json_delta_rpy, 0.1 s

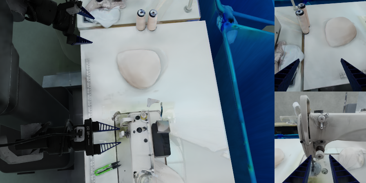R 315 -195 122, 100 1 -1, 1 -100 0, 44. L 242 224 110, 80 -11 -59, -12 -99 2, 103. Camera 370 -319 1057, 3 28 -96, 100 -9 0

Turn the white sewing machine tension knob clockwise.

{"right": {"position": {"x": 2.7, "y": 1.5, "z": 0.7}, "rotation": {"roll": 0.1, "pitch": -0.2, "yaw": -0.1}, "grip": 0.39}}
